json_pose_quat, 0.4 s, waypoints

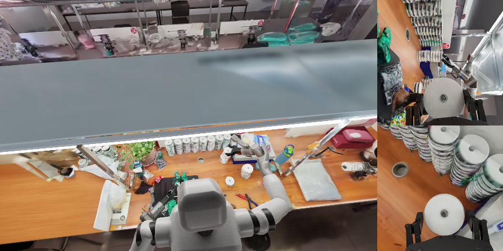R 527 -302 160, 48 48 -73, 71 -70 0, 72. L 279 126 159, 69 -72 -7, 9 0 100, 67. Camera -80 50 1267, 63 -4 -77, -9 -100 -3
{"right": {"position": [0.527, -0.302, 0.160], "rotation": [0.140, -0.859, -0.359, -0.338], "gripper": 0.072}, "left": {"position": [0.279, 0.126, 0.159], "rotation": [0.642, 0.670, 0.293, 0.232], "gripper": 0.067}}

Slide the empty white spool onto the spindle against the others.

{"right": {"position": [0.532, -0.295, 0.155], "rotation": [0.143, -0.858, -0.358, -0.339], "gripper": 0.055}, "left": {"position": [0.279, 0.112, 0.159], "gripper": 0.072}}
